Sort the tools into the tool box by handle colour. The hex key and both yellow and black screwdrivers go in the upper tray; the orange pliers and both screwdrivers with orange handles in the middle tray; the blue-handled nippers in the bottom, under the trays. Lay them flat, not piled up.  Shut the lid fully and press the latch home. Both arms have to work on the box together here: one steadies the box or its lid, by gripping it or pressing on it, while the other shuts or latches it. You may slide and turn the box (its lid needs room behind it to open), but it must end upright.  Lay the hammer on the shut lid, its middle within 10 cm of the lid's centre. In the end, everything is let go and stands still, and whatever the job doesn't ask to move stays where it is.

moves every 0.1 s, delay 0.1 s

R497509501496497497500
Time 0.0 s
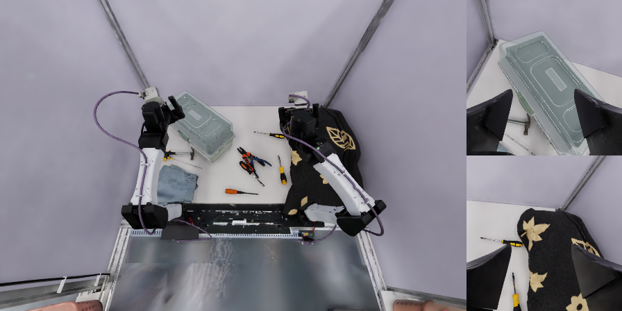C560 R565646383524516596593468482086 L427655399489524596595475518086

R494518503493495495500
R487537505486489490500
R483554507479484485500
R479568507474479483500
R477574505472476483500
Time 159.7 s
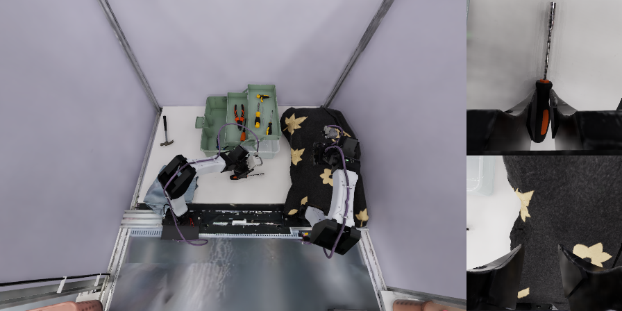C560 R596697360494571570600501507048 L513738355556582512526496404016

L497490505505495499490
L498491505505496499490
L499494504503498499490
L500498503
L499502500
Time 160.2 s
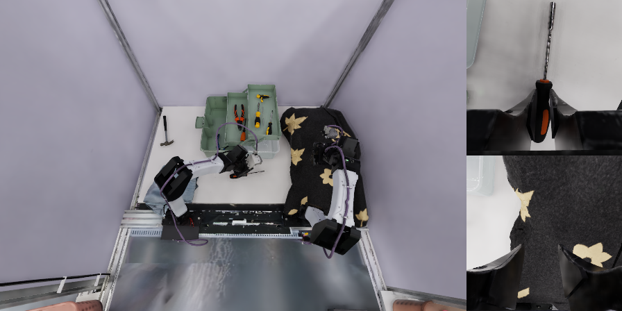C560 R596697360494571570600501507048 L513735356557580518530500405016

L498503499
L499503499
L499503499
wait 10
L500490499
L500479499
L493462500500501499490
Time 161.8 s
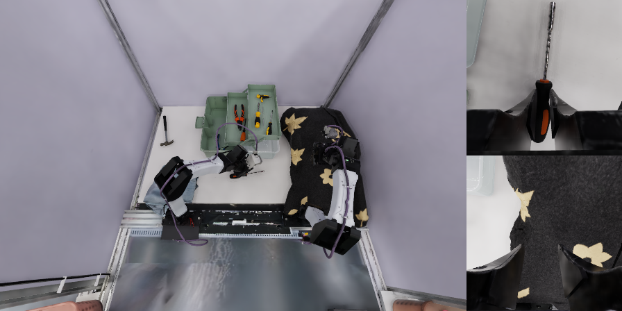C560 R596697360494571570600501507048 L512735356556581518531500405016

L488443502501503497490
L473425504507502500490
L459416506511500505490
L447418500511493512490
L439425496509485519490
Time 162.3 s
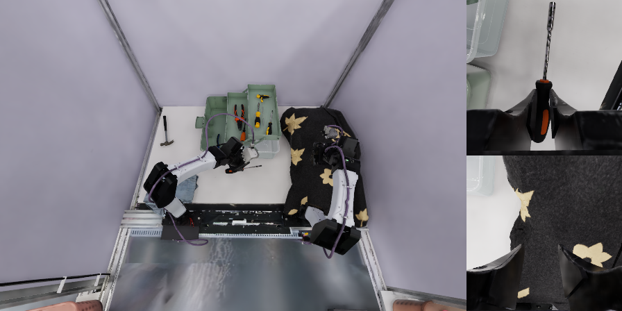C560 R596697360494571570600501507048 L506717357557580522530504405016

L436437494504474518490
L436445495499466516490
L443456499496459509490
L452461504495456503490
L462469516496454498490
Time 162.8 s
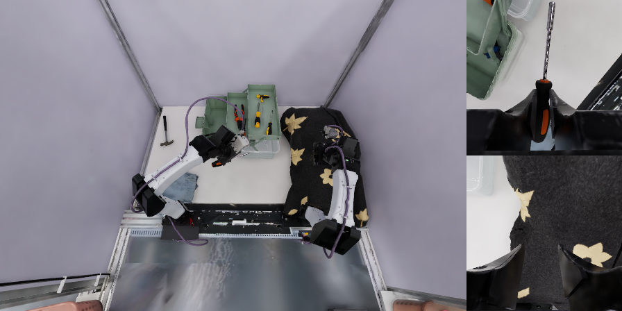C560 R596697360494571570600501507048 L490694358539584538554513417016

L471474524497454495490
L483482537498454492490
L491490546498454491490
L497498557498455489490
L501499565500455488490
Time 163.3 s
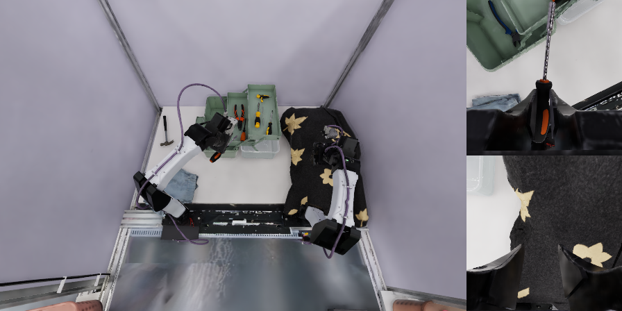C560 R596697360494571570600501507049 L484687369524583550588503453016

L504500572503458486490
L508500577505460485490
L509501573507465485490
L509500570508468485490
L508499559508474487490
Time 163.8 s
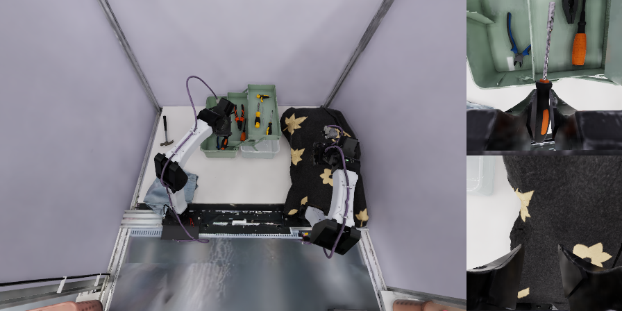C560 R596697360494571570600501507049 L488692393512583555599489495016

L507497552508477488490
L506498546507480489490
L505500542507482490490
L506509534506486493490
L507517526506489495490
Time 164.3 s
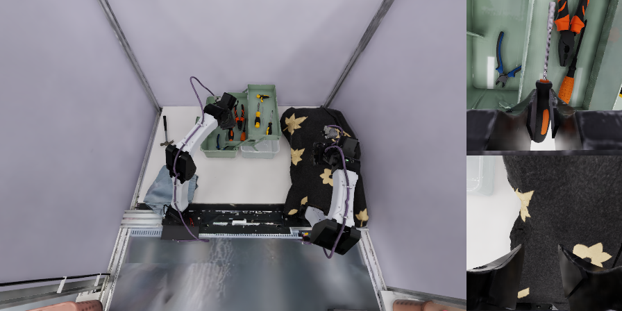C560 R596697360494571570600501507049 L492697409510580559596476516016

L509522518506492497490
L508528513505493499490
L506524511504494500490
L507516511505495500490
L506509510505496501490
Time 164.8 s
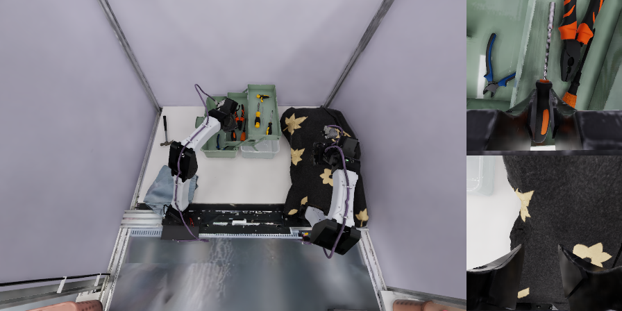C560 R596697360494571570600501507049 L494708413510580560594472521016

L503507509505496501490
L501507507504496502490
L500507506503496502490
L500504505503496502490
L500502505503497502490
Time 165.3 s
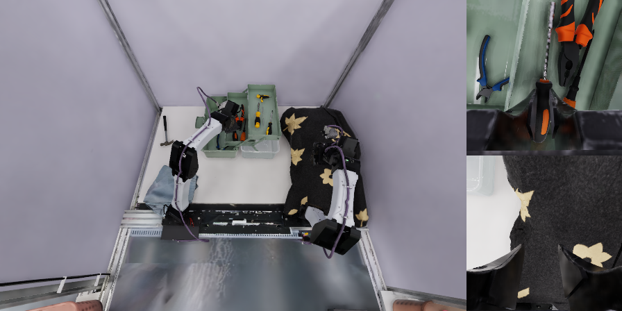C560 R596697360494571570600501507049 L496710414511578561593471521016

L499502505503497502490
L498502504502496502490
L498502504502496503490
L498502503502497502490
L499502503501498502490
